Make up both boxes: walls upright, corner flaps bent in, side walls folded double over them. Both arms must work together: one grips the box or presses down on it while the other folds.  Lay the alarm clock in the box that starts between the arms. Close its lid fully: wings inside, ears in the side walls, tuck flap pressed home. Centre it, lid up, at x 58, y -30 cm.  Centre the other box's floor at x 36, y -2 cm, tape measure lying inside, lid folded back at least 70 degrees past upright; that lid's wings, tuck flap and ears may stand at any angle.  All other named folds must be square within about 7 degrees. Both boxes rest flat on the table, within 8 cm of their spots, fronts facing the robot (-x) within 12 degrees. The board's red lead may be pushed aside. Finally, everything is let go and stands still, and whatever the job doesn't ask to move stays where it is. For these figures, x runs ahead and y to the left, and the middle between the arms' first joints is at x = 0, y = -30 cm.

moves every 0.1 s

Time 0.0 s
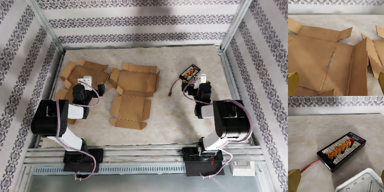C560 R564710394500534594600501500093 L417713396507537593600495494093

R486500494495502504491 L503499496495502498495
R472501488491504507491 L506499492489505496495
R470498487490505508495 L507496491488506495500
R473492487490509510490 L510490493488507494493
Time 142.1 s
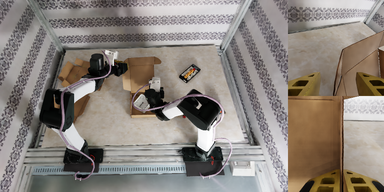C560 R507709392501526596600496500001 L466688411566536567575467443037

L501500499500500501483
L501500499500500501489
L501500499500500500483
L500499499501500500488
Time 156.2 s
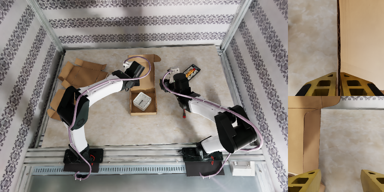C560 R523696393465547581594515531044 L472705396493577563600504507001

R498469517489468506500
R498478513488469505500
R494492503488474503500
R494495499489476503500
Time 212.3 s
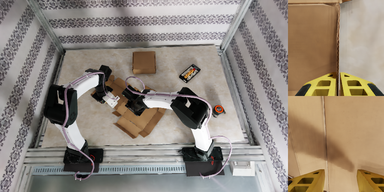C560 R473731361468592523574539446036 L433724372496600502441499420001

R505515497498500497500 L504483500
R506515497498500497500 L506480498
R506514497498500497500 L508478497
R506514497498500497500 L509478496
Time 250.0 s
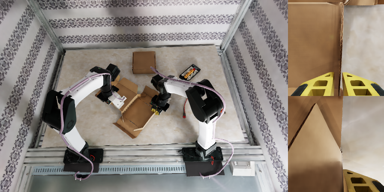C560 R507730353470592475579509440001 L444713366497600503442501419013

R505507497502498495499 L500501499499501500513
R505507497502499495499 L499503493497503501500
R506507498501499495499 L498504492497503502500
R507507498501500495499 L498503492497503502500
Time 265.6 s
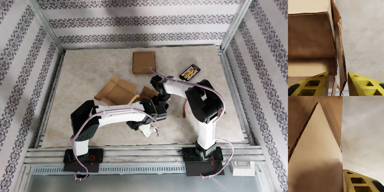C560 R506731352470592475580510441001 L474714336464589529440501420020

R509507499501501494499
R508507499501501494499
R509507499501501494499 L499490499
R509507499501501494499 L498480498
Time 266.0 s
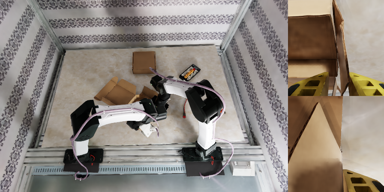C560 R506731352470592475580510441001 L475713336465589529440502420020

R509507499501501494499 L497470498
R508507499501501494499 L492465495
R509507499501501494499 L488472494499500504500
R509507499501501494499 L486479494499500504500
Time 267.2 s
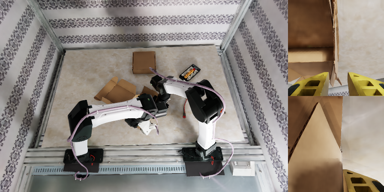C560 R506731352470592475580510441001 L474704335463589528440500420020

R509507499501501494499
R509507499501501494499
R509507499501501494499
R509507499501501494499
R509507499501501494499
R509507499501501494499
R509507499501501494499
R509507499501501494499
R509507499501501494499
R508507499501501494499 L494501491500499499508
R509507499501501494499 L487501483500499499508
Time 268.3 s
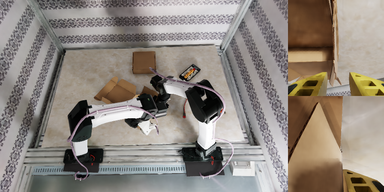C560 R506731352470592475580510441001 L473704335463589528440500420025

R509507499501501494499 L480501475500499500513
R509507499501501494499 L478501471500499500509
R509507499501501494499 L485502480
R509507499501501494499 L490504489
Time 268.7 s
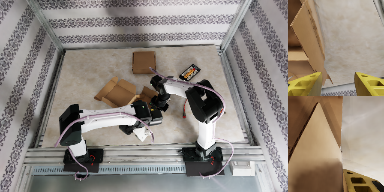C560 R506731352470592475580510441001 L468703328465589528440502420036

R509507499501501494499 L494519496
R509507499501501494499 L494534497
R509507499501501494499 L496531498
R509507499501501494499 L502522499
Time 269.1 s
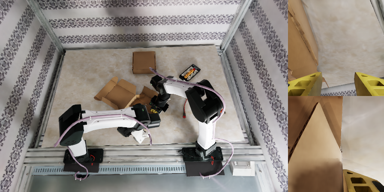C560 R506731352470592475580510441001 L465708327462588527441499419036

R509507499501501494499 L511514508501500497500
R509507499501501494499 L514512515
R509507499501501494499 L517512521
R509507499501501494499 L521511526
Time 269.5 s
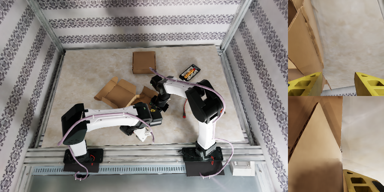C560 R506731352470592475580510441001 L469709330463589527442501418036

R509507499501501494499 L521511528
R509507499501501494499 L521510528
R509507499501501494499 L516518523
R509507499501501494499 L512525518
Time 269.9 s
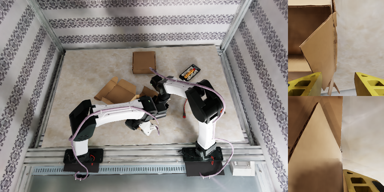C560 R506731352470592475580510441001 L474711336464590526443501418036

R509507499501501494499 L506531512501503502500
R509507499501501494499 L504534509501503501500
R509507499501501494499 L500536507
R509507499501501494499 L498534506501502502500
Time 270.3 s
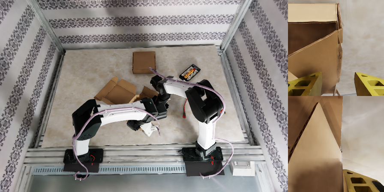C560 R506731352470592475580510441001 L475717336465590526442501418036

R509507499501501494499 L499531506
R509507499501501494499 L500525506
R509507499501501494499 L499523506501502502494
R509507499501501494499 L498523505501502503494
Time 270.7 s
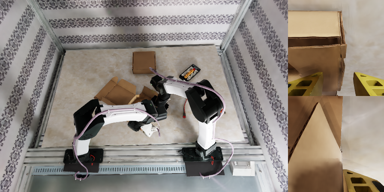C560 R506731352470592475580510441001 L476720337466590526442502418032

R509507499501501494499 L496524505500502503500
R509507499501501494499 L495525504500501504500
R509507499501501494499 L495525504500502503500
R509507499501501494499 L496523504500501503500
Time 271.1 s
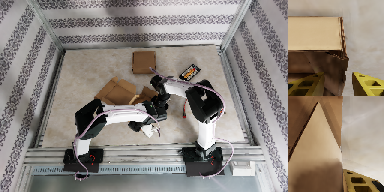C560 R506731352470592475580510441001 L476723337466590526442502418030

R509507499501501494499 L495520504501501503500
R509507499501501494499 L496517504501501503500
R509507499501501494499 L495516504500501503500
R509507499501501494499 L495515504500501504500
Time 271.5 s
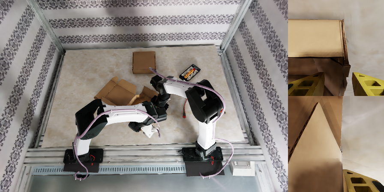C560 R506731352470592475580510441001 L476724337466590526442502418030

R509507499501501494499 L494515503500501504500
R509507499501501494499 L494513503500501503500
R509507499501501494499 L496507503501502502470
R509507499501501494499 L499501504501501501470
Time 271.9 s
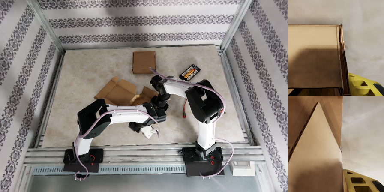C560 R506731352470592475580510441001 L475728337464590526442500419007

R509507499501501494499 L500499502501501501490
R509507499501501494499 L502499503
R509507499501501494499 L502499503
R509507499501501494499 L501500503
R509507499501501494499 L502499503
R509507499501501494499 L502499503
R509507499501501494499 L502499503
R509507499501501494499 L502499503
R509507499501501494499 L502499503
R509507499501501494499 L502499503
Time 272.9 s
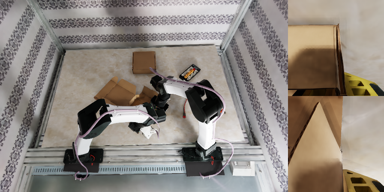C560 R506731352470592475580510441001 L475728337463589526442499419005

R509507499501501494499 L501500503
R509507499501501494499 L501500502
R509507499501501494499 L501500502
R509507499501500494499 L501500502
R509507499501500494499 L501500503
R509507499501501494499 L501500502
R509507499501501494499 L501500502
R509507499501501494519 L501500502
R509507499501501494519 L501500502
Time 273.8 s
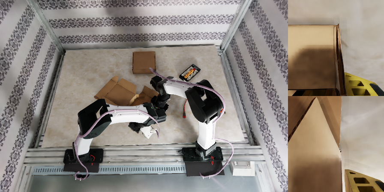C560 R506732351470592474581510442013 L475728338463589528441501419005

R509505500501501494513
R508500508503502495500 L501501497
R507499507503502496500 L501501496
R507499507502502496500 L501501496
R506499507502502496500 L501500497
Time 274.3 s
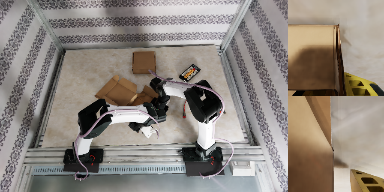C560 R506732350471592473581508442019 L475728339463588529440501420005

R506499506502501496500 L501500497
R505486505502501497500 L500500497
R504473503 L501500497
R501460501 L500500497
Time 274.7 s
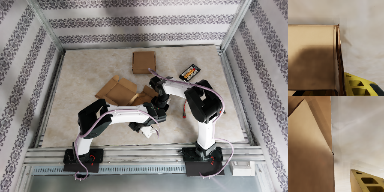C560 R508731352477594476581505442019 L475728339463588529440501420005

R499450498 L500500497
R497443496499501504500 L500500497
R497441493498501505500 L500500497
R504451497499493507500 L500500497
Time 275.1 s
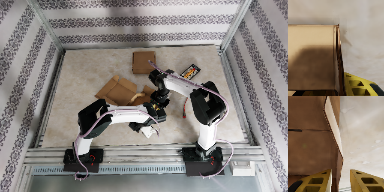C560 R508719354478595478581506442019 L475728339463588529441501420005

R511461502501486509500 L500500498
R516468507502480511500 L500500498
R516470509504475512500 L500500498
R513470510505473514500 L500500498
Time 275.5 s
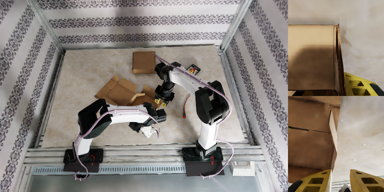C560 R514712359477595478588511455019 L475728339463588529441501419005

R512472510506471514500
R512474509505471514500
R510477510505470514500
R503482510504470514500
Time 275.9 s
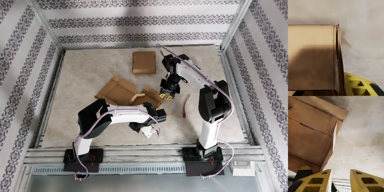C560 R520706366475595481595521478019 L475728338463589528441501419005

R496487511503470513500
R486492511503470513500
R478495512504471514500
R472497513504471514494
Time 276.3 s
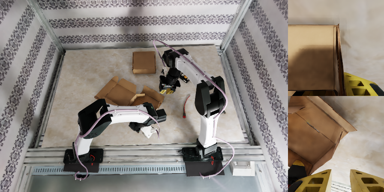C560 R519705373475595479596527505018 L475728338463589528442501419005

R466498513504472515494
R461498514504472516493
R459499511504471516500
R458498511503472517500
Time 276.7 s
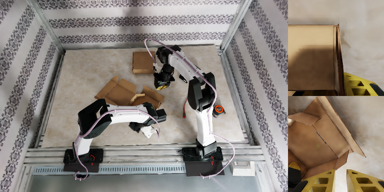C560 R512707381475595480590530531011 L475728338463589527442501419005

R458498510502472517500
R457498510502472517500
R457498508501472517500
R466496499499479515500
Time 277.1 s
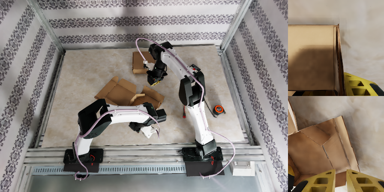C560 R503710389474595481578533554011 L475728338463589527442501419005

R472495494498482515500
R475495491498484514500
R472496497500484516495
R469499499500484516495
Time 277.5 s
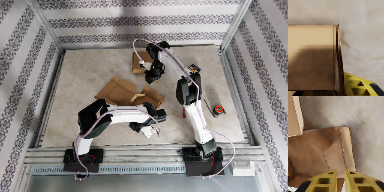C560 R500710391473594481568533565004 L475728338463589527442501419005

R470502497499486515494
R473503495498488514500
R475502493496490513500
R475500495497491513500
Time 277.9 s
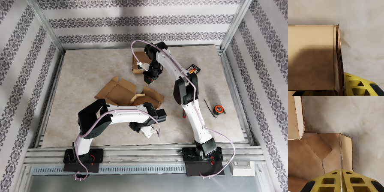C560 R497713393472594480562534571000 L475728338463589527442501419005

R475500495497492512500
R477501492496492512500
R477500492496493512500
R479499491495494512500
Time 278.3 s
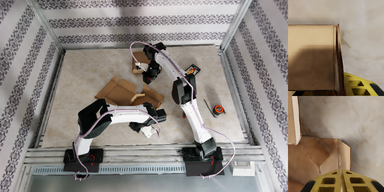C560 R496716394472594480558533574000 L475728338463589527442501419005

R480496491495495511500
R480494490495495511500
R481493489495496511500
R482494488495496511500
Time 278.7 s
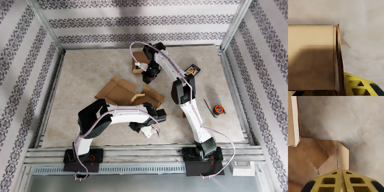C560 R495716395471594480557534575000 L475728338463589527442501419005

R482495488495496511500
R483495488495497510500
R486495491496498509500
R489495494497499507500
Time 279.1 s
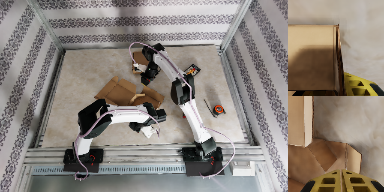C560 R492716392467591475553539575000 L475728338463589527442501419005

R493494498499500505500
R495494500500500504500
R497495501
R499496502
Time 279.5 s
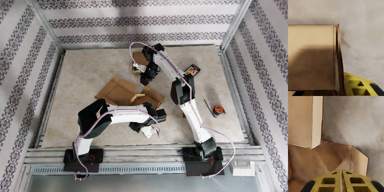C560 R491716391464589474551543574000 L475728338463589527442501419005

R500497503
R500497503
R500497503
R500497503
R500497503
R500497503
R500497503
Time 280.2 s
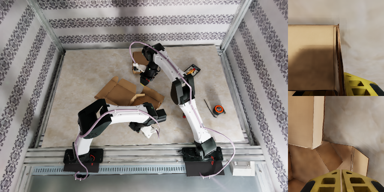C560 R491715392463589474551543575000 L475728338463589527442501419005

R501498502
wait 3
R499512497498500498500
R497523493497500497500
R494533490497500497500
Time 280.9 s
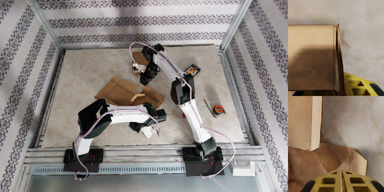C560 R491718391464589473551543574000 L475728338463589527442501419005

R491536488497500497500
R489521493
R490505501504501501500
R494497503504502501500
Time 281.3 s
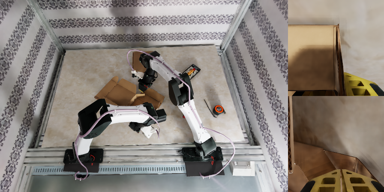C560 R488728388466589470551544574000 L475728338463589527441501419005

R501494496503502500500
R504493489
R505492488
R501492490
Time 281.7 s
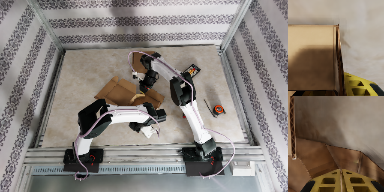C560 R490727386466589470551544574000 L475728338463589527441501419005

R499494491
R499496489
R499496490
R499495492
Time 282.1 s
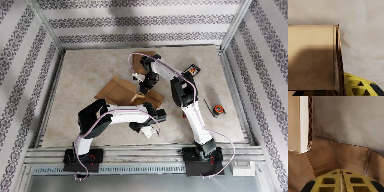C560 R490727383466589471551544574000 L475728338463589527441501419005

R498495492
R498495491
R498495492
R499495494
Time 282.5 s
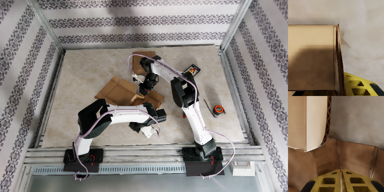C560 R489727381465589471551543574000 L475728338463589527441501419005

R499495497
R501496497
R501496497
R501496496
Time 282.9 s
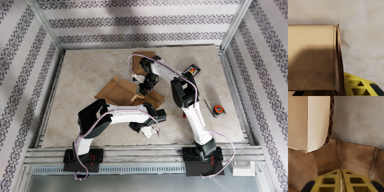C560 R489727381465589472551543574000 L475728338463589527441501419005

R500496497
R500497498
hold
hold
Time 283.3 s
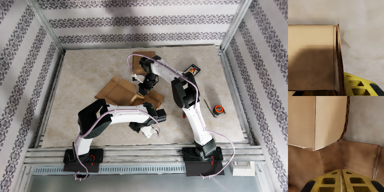C560 R489725380465589472552543574000 L475728338463589527441501419005

R502502500
R502501500
R501501501
R507491507
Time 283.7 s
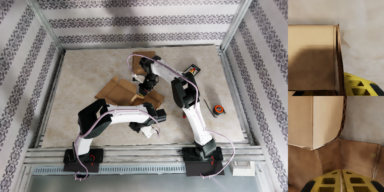C560 R489726380466590472552543574000 L475728338463589527441501419005

R513482514
R524480504
R535484492
R539492479496499498500
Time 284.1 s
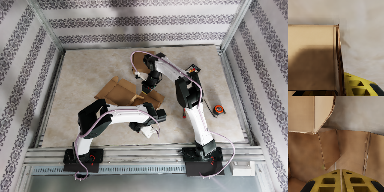C560 R495720380465590473553542573000 L475728338463589527441501419005

R537492478
R535492479
R533494481
R533493483
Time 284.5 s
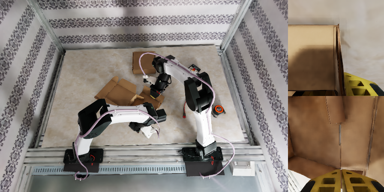C560 R506717371466590471554544572000 L475728338463589527441501419005

R533493484503498502500
R532495484502498502500
R533494483
R534495483
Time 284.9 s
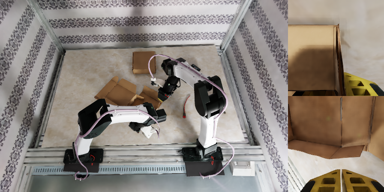C560 R516714365465590472553543573000 L475728338463589527441501419005

R532496482
R516509486
R501522489
R492534491
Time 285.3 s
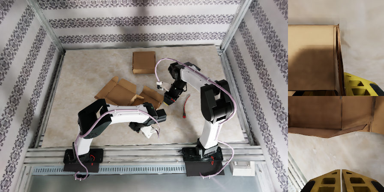C560 R522717359465590473553543573000 L475728338463589527441501419005

R487537492
R489527498
R493518502
R494511516
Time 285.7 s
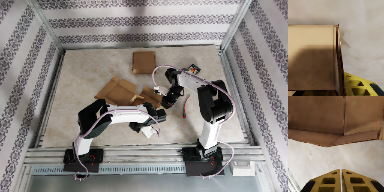C560 R519722358465590475551541575000 L475728338463589527441501419005

R493510525
R488510531497501499500
R485509531496501499500
R480508515494500499500
